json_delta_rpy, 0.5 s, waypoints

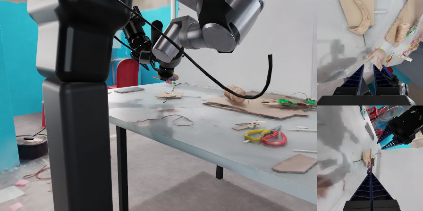R 349 34 141, 52 74 -43, 44 21 88, 3. L 373 162 153, 7 -59 -81, 47 -69 55, 31. Camera -375 -754 248, 64 74 -22, 76 -65 0

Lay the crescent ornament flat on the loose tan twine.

{"right": {"position": {"x": -0.1, "y": 1.0, "z": 0.6}, "rotation": {"roll": 15.0, "pitch": 25.5, "yaw": -11.0}, "grip": 0.00}, "left": {"position": {"x": 11.9, "y": 2.5, "z": 14.6}, "rotation": {"roll": 1.3, "pitch": 23.5, "yaw": 35.6}, "grip": 0.31}}
